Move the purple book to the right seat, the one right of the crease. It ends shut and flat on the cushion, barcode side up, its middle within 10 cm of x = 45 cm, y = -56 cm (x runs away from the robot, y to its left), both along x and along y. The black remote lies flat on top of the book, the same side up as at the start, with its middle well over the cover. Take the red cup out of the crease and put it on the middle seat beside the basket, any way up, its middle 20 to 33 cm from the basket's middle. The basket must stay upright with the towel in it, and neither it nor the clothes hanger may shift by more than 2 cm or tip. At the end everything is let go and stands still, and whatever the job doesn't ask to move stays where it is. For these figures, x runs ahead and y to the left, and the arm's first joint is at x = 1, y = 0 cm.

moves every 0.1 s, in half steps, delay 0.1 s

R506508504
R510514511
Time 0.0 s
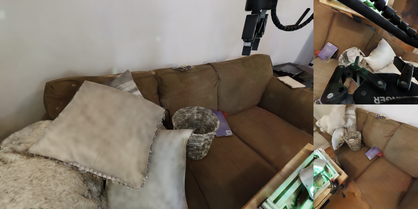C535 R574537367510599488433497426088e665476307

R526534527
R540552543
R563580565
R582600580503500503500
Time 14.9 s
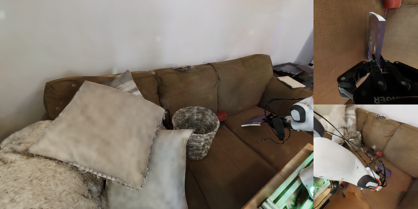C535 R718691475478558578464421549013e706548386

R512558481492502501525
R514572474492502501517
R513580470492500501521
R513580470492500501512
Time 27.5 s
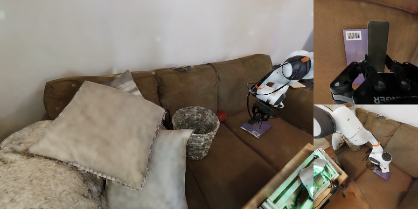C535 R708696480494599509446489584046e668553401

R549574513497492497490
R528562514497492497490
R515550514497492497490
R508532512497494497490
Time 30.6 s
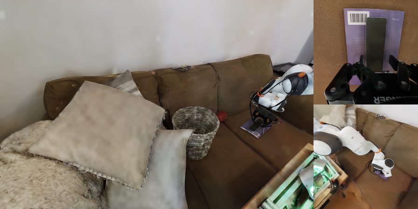C535 R719709483496600509443491581069e676571399

R420394489501498502512
R390392487501498502507
R358404487508498506511
R339416487513498506505
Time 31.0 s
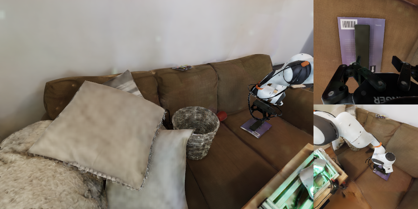C535 R712696487495599511442489581082e671558401

R328434485522498509506
R325446484529496509500
R337458480533496510500
R351464479535494509500e534446488
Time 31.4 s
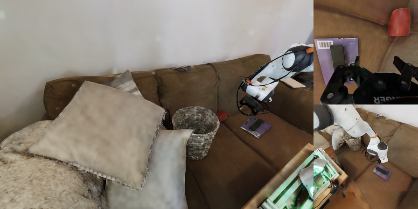C535 R686687493491597523442476578088e663545401

R380470478530494509500
R406476479526494508500
R444482477516496505500
R465494478510496503500
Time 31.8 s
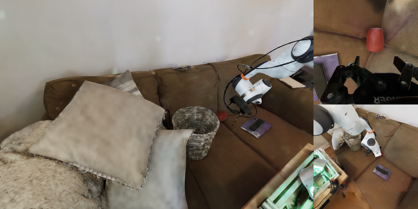C535 R662682495486590541443459571088e667541400

R486510473
R494518470
R498520469
R498518471497498497500
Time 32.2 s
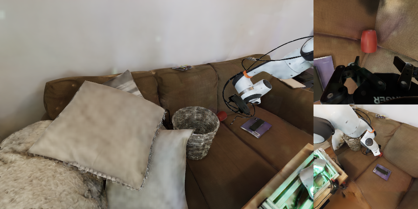C535 R658679495483587546444453568088e675543399

R501516472
R502514474
R504510482
R503504490
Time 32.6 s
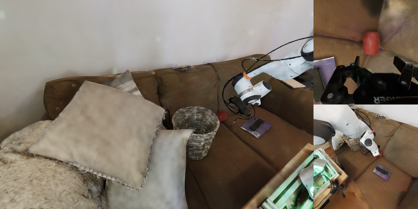C535 R657681493483587545442454568088e676544399

hold
hold
hold
hold
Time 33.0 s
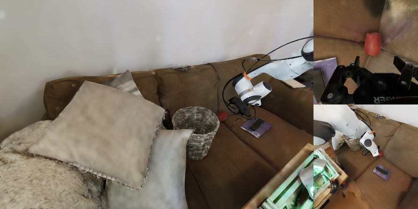C535 R658682492483588545442454568088e676544399

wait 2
R497506503
R494512506
R484536516498498501500
R475558526
R466584537497498503500
R460602550497498503500
R461608558
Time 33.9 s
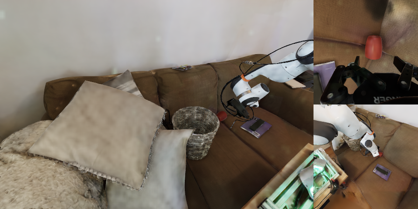C535 R655688492482588543441455567088e672548400

R464608563
R469598564
R475590562
R480578560
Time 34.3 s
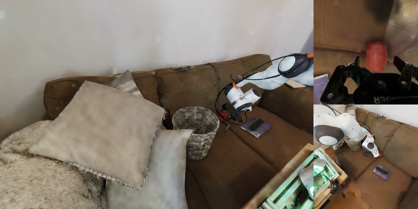C535 R650701497481589541442456568088e662561401

R483570556
R485558549
R485550543
R484538533
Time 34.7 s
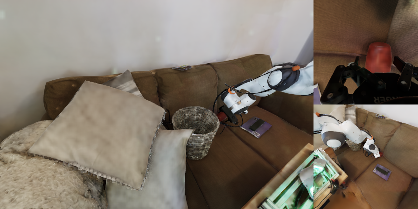C535 R649709501481589542442455568088e656572400

R486528528
R486518522
R487512517
R487510513
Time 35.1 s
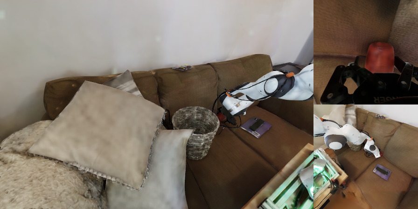C535 R649713504481588543442455568088e654579398

R489510510
R488510508
R489510506
R493508504
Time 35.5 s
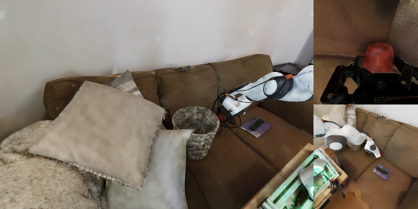C535 R648713505481588543442455567088e654581398

R496504501
hold
hold
R504496501
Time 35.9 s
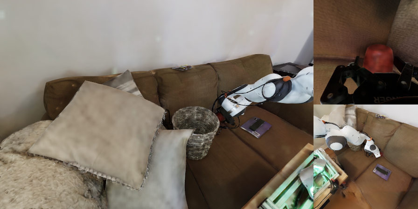C535 R647714506481588543441455567088e653583397

R502498499
hold
hold
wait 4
R501498497498500501460
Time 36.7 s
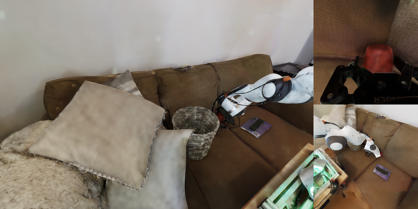C535 R647714506481588543442455567088e653583397

R501498497498500501460
R501496497498500501460
R501496497498500501460
R502490495500500500460
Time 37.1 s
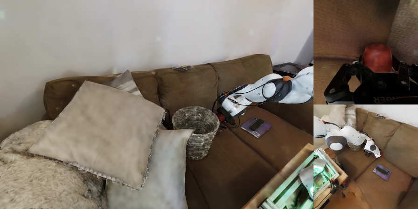C535 R647714506481588543442455568073e653583397

R502484493500500500460
R506466485500500500460
R507448477
R506426456499492498490
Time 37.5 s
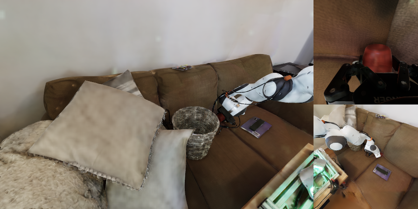C535 R648713506481588543443454568073e655581398

R503410435499486498490
R491412400497472497490
R481416369494460496490
R467432336493444492490
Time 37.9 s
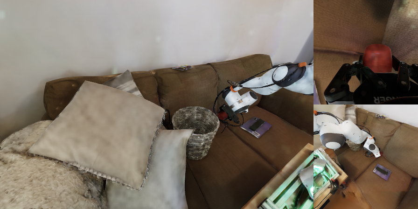C535 R648705501478588543439453564073e662568400

R459446311492432490490
R451456295494422487490
R448462287495416487490
R451466290498418488490
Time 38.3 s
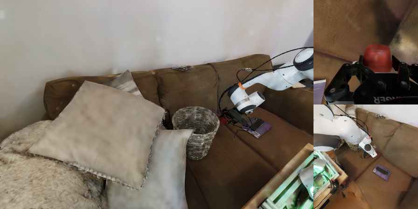C535 R642700478468589532421456543072e677554400

R454470298498422488490
R462478316499434490490
R468488333501444489490
R477504364503462490490
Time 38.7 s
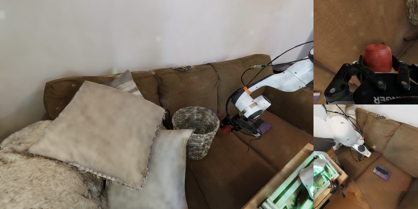C535 R634699450461591517410459514072e685548397

R483520389504474492490
R490532423504484494490
R495542449505490496490
R498540475508494497490
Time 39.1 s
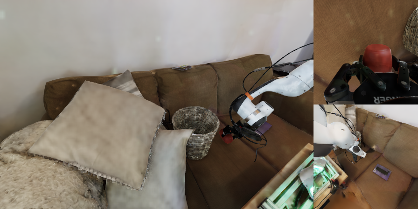C535 R630702433461592511408461503072e689549396

R502534493508496497490
R502524506508498497490
R505516513508498497490
R504510518507498496490
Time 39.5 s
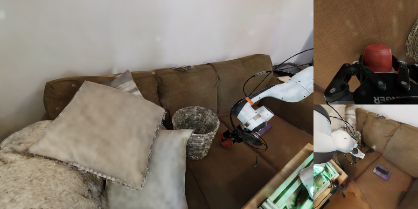C535 R630707429461591510408461502072e691555395

R504506518507498496490
R504504518507498496490
R505504515507498496490
R505504513507498496516
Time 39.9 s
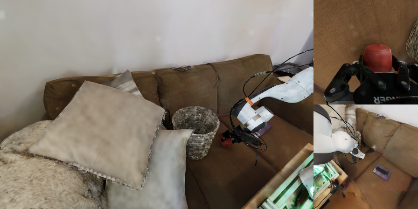C535 R630707430461591511408461502072e691556395

R504504511505498496516
R502504506504500499516
R501504504502500499510
Re498500501
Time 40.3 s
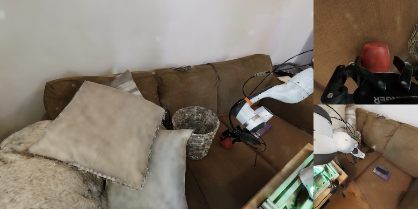C535 R630708431462592513407462500088e691557395

hold
hold
R504500494
R502498495
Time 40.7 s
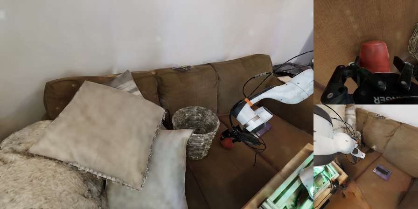C535 R630708432462591514408462499088e692557395

R502498493
R500496494
R499496492
R498496494
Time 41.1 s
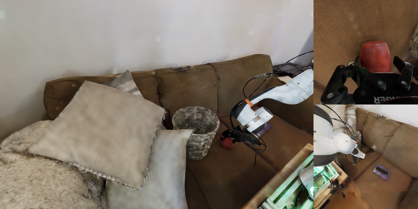C535 R630708432462592514408462500088e692557395

R499496496
R500496500
R502496499
R503496501
hold
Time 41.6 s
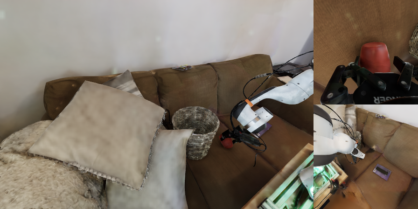C535 R630708431462592514408462500088e692557395

hold
hold
hold
hold
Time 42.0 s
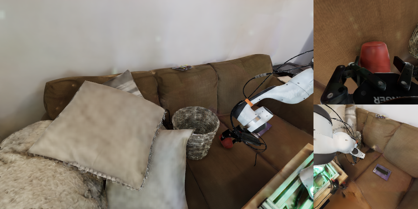C535 R630708431463592514407462500088e691556395

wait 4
R502492499
R506486498
R513466495
R519450494
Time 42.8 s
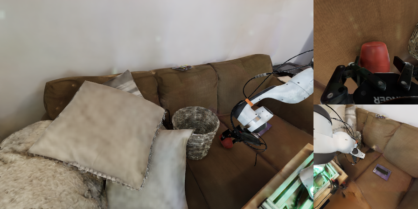C535 R630707431463592513407462499088e691555395

R529420492
R535394490
R538368493
R539348495
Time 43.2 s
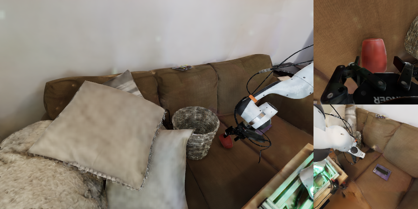C535 R634699431463592514407463499088e693546393

R533350497
R528360497
R520392495
R513420494
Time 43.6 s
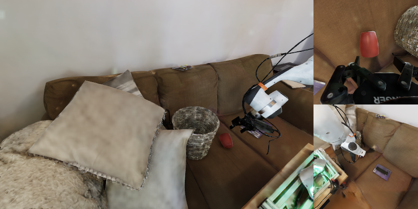C535 R639680433463592513407462499088e694527388

R506452494
R501474496
R499486498
R496492501
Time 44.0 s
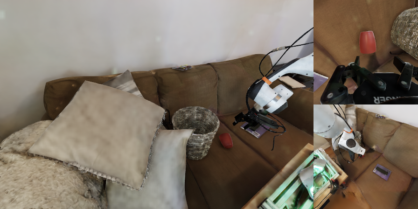C535 R641673432463592512407463499088e692518384

R498492505
R498492507
R498492507
R499494504
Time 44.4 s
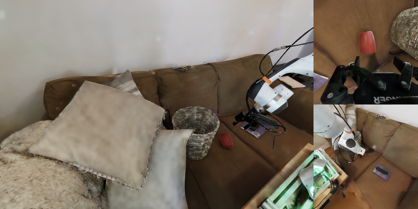C535 R640672431463592513407463501088e692518384

hold
hold
hold
hold
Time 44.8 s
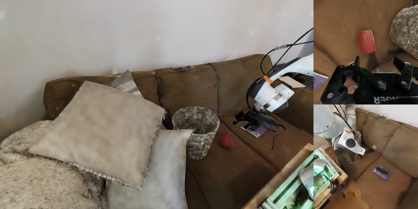C535 R640671432462592513408462500088e693518384

hold
hold
hold
hold
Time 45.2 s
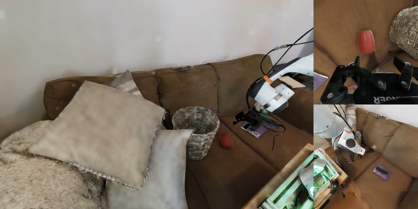C535 R640671432462592513408462500088e693518383

hold
hold
hold
hold
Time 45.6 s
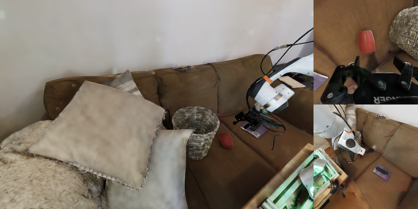C535 R640671432462592513408462500088e693518383

hold
hold
hold
hold
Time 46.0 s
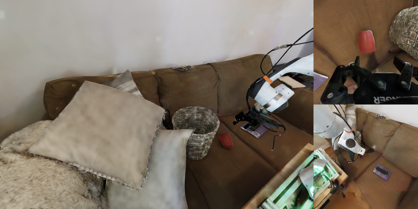C535 R640671432462592513408462500088e693518384

hold
hold
hold
hold
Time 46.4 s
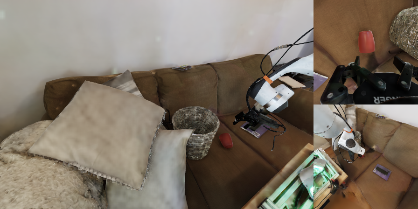C535 R640671432462592513408462500088e693518384

done
